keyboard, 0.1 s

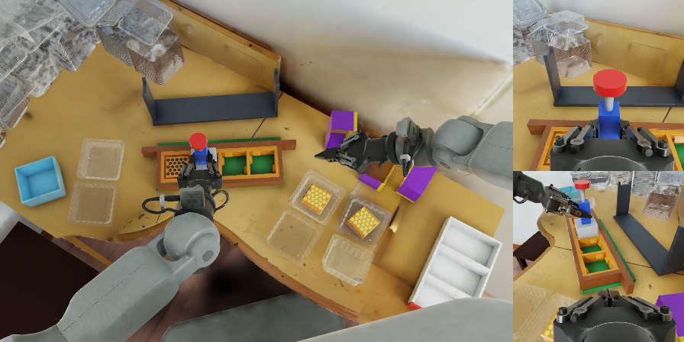R 138 988 428, -79 59 16, 19 0 98, 2. L -122 987 437, -5 52 86, 100 -1 6, 26. Camera 1083, 0 93 37, 100 0 0

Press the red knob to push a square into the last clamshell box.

L> f3 x26
